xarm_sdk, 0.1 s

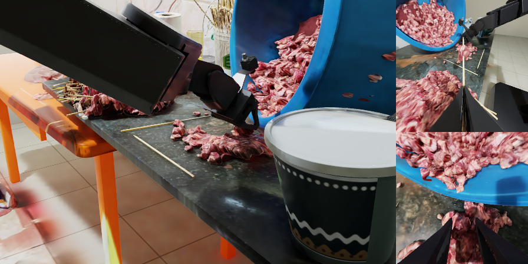R 651 -87 53, 71 5 -70, 8 -100 1, 42. L 466 285 136, 39 -85 -35, -91 -42 0, 3. Camera 69 -748 389, 52 76 -38, 82 -57 0
right.set_servo_cartesian([651.1, -87.4, 52.6, 179.0, -45.4, 5.1])
right.set_gripper_position(361)
left.set_servo_cartesian([465.9, 285.3, 136.4, 179.6, -69.6, -64.8])
left.set_gripper_position(21)

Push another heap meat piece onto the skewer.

right.set_servo_cartesian([645.4, -86.0, 44.3, 179.9, -44.7, 4.8])
right.set_gripper_position(371)
left.set_servo_cartesian([465.9, 285.3, 136.5, 179.4, -69.6, -64.6])
left.set_gripper_position(0)
